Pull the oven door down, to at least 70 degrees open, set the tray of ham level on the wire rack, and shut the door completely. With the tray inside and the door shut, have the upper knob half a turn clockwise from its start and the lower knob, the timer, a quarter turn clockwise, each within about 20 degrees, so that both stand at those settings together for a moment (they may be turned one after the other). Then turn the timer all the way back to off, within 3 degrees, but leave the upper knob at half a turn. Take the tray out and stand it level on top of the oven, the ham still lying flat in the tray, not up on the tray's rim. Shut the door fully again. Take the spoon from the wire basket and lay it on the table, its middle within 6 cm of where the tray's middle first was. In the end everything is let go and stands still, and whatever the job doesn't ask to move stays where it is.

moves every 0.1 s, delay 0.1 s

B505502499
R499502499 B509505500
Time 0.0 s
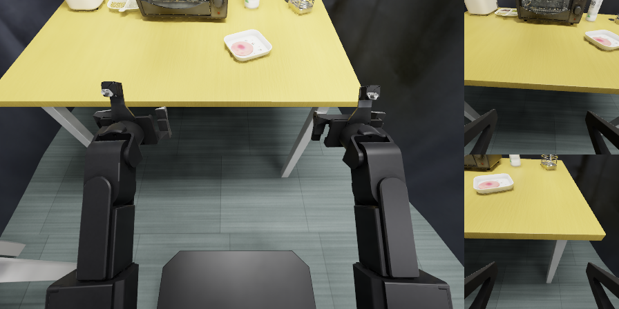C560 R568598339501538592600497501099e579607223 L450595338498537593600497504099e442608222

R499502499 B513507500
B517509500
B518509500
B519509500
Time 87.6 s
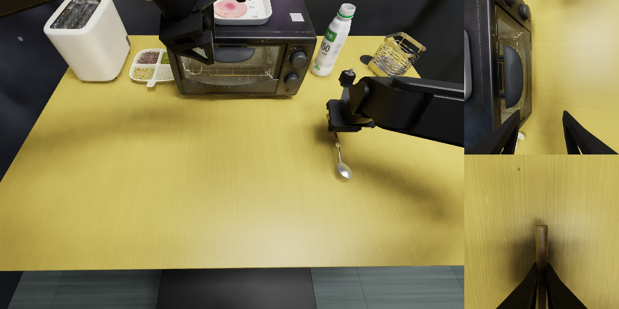C560 R570608333500597526600500499009e625534281 L493555337534590529499531405047e404509296

R500503498
R500503499
R500502499
hold
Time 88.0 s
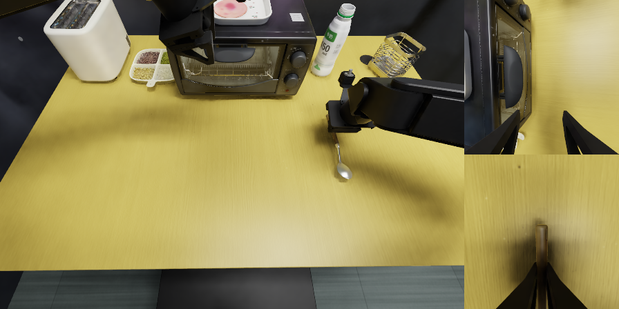C560 R570608333500597526600500499009e625535281 L493555337534590529499531405047e404509296

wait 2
R500501500500500500523
R500501500500500500523
R500501500500500500520
hold
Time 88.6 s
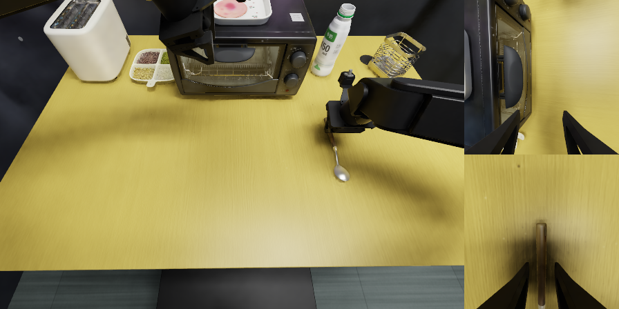C560 R570608333500597526600500499029e625535281 L493555337534590529499531405047e404509296

hold
hold
hold
R500489500
R500477500
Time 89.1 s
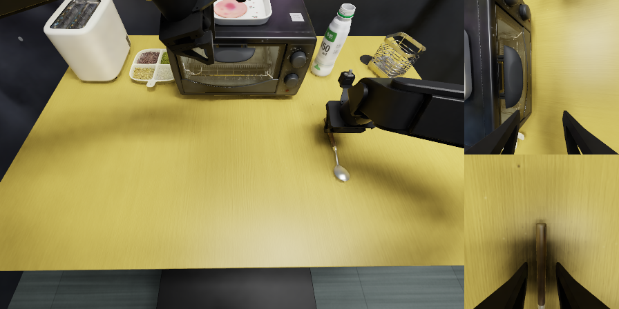C560 R570608332500597525600500499031e625534281 L493555337534590529499531405047e404509296

R502461501
R505448505504498501500
R513445504504500501500
R517447501
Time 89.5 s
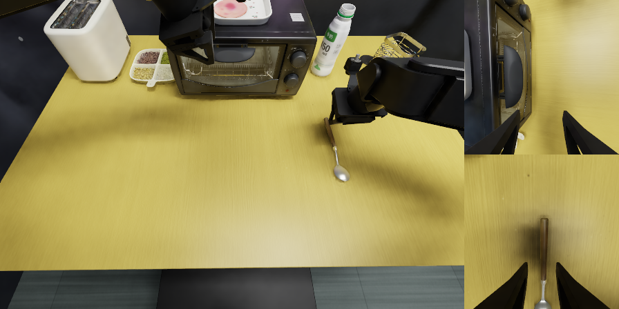C560 R570597332499597523600501500031e626528281 L493555337534590529499531405047e404509296

R510464502
R504481503503499500500
R501494500
R502496499e503503496
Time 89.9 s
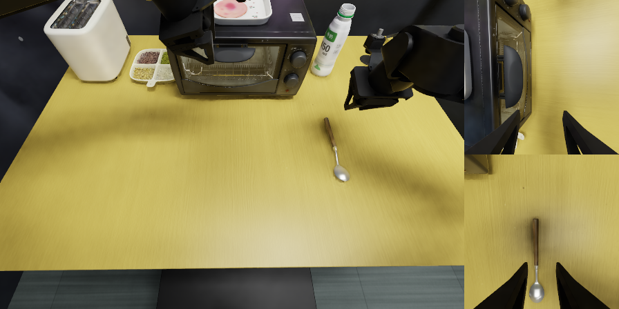C560 R573586333499597524600501499031e629521278 L493555337534590529499531405047e404509296

R502497499e503504496
R501497500
R501498499
R502498499
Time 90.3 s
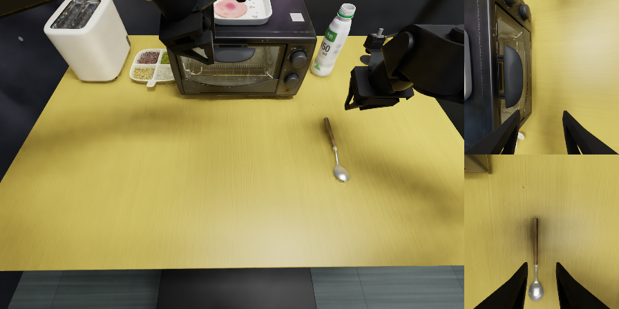C560 R573586332500597524600500500031e630521278 L493555337534590529499531405047e404509296

R502499500
hold
hold
hold
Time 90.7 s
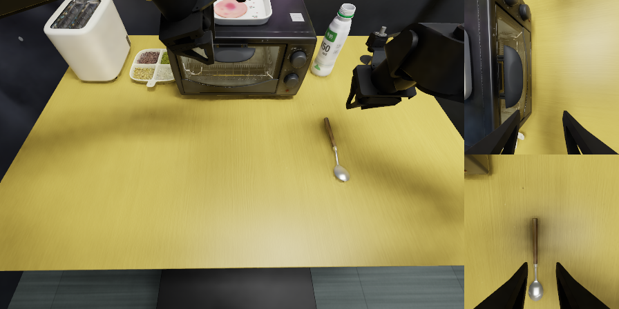C560 R573585332499597525600501499031e630521278 L493555337534590529499531405047e404509296

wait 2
B501495500
B502491500
B504486500
B505483500
B505481500
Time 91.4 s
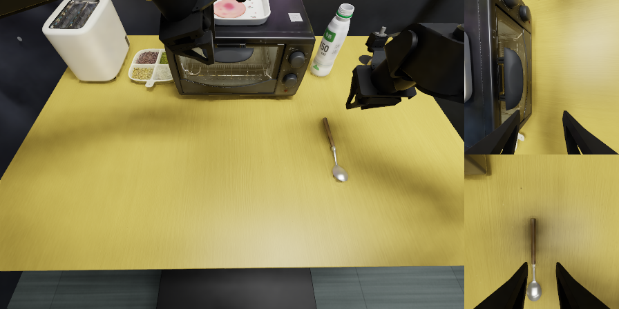C560 R574585333500597525600501500031e631521278 L493555338534590529499531405047e404509296

B505481500
B505481500
B505481500
B506481500
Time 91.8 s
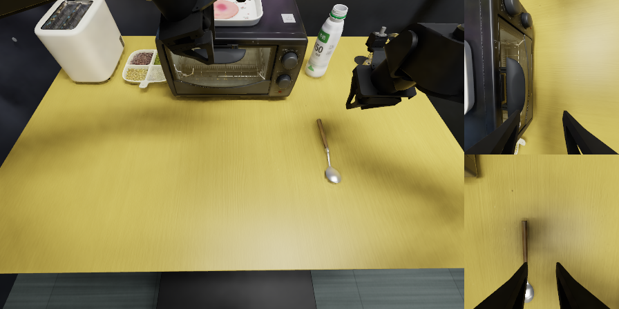C560 R577590333499597525600501500031e634526279 L496560338534590529500531405047e407514296

B506481500
B506481500
B506480500
B505480500
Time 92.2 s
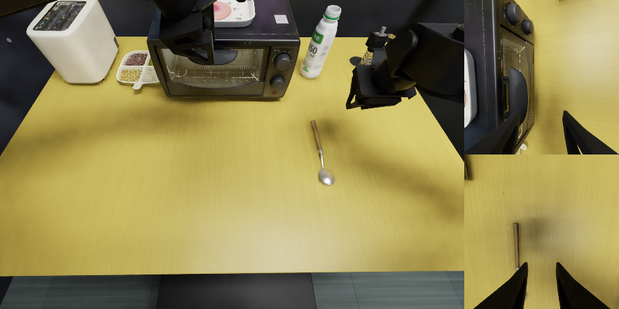C560 R572586335499597525600501500031e628523280 L491556340534590529499531405047e402511298

B504485500
B503490500
B502494500
hold
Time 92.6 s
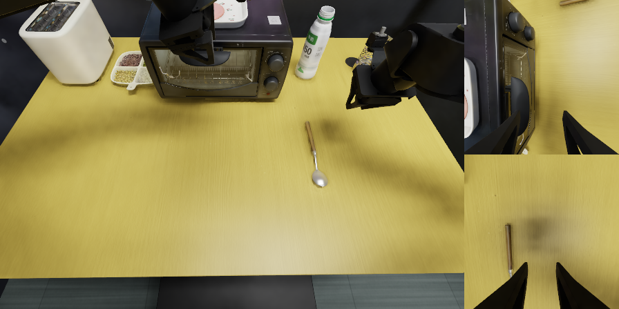C560 R571589336499597525600501501031e628525282 L490559340534590529500531405047e402514298

hold
hold
hold
R512500509505498501513
R524498518510496502513
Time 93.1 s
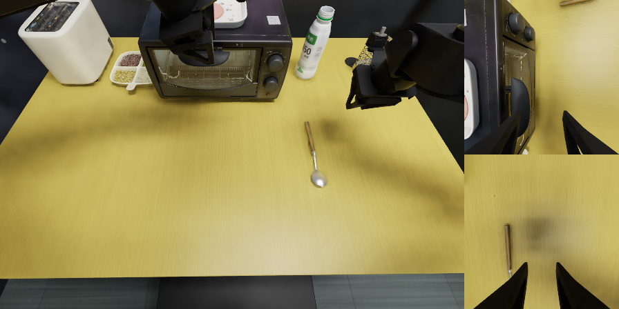C560 R571588335498596526600501503033e630524279 L491558339534590529500531405047e402513297

R538499522511499501508
R542500525510501501514
R538500525510499501513
R538500525510499501508
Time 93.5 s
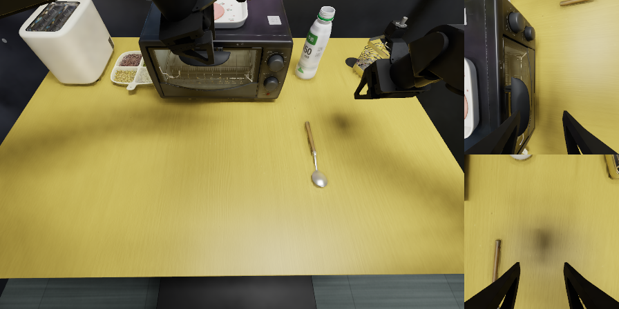C560 R581586343492591541599504512051e635524271 L491558339534590529500531405047e402513297

R541500525510500501514
R542500525511500501513
R542501525511500501508
R543501524510500501514
